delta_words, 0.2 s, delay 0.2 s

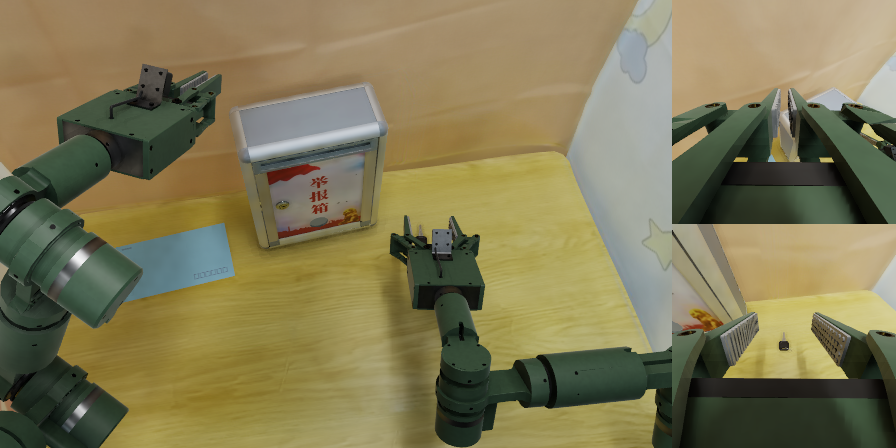R 152 859 490, 2 55 83, 100 0 -2, 66. L -156 552 508, 26 50 82, 95 0 -30, 9. Camera 953, 0 87 50, 100 0 0

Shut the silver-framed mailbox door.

R up 18 near 2 open 7 L left 4 up 9 near 1 close 1
